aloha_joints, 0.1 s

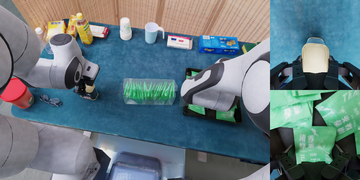R joints 16 15 -7 -151 8 165 -33, 420 -197 15, 0 0 -100, -17 -99 0, 85. L joints 7 -10 12 -171 6 161 55, 305 344 73, 0 0 -100, -100 -6 0, 45. Camera -4 -3 810, 45 15 -88, 31 -95 0
[0.123, -0.169, 0.210, -2.978, 0.106, 2.808, 0.958, 0.53, 0.284, 0.266, -0.127, -2.629, 0.132, 2.888, -0.583, 1.00]

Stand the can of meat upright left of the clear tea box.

[0.123, -0.171, 0.209, -2.978, 0.107, 2.804, 0.956, 0.06, 0.285, 0.263, -0.128, -2.633, 0.130, 2.886, -0.581, 1.00]
